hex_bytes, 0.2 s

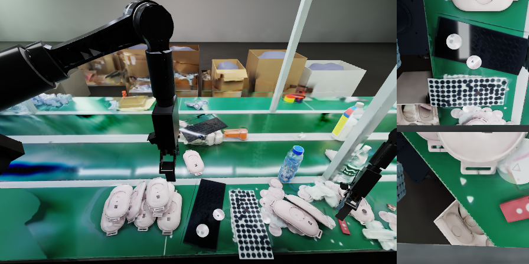R 544 650 333, -37 87 -33, 64 50 58, 84. L -68 378 330, 0 100 1, 1 -1 100, 84. Base. Camera 736, 0 61 80, 100 -1 0

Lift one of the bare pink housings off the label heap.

7DD81E8838127FB807000800800800800800800000800800800
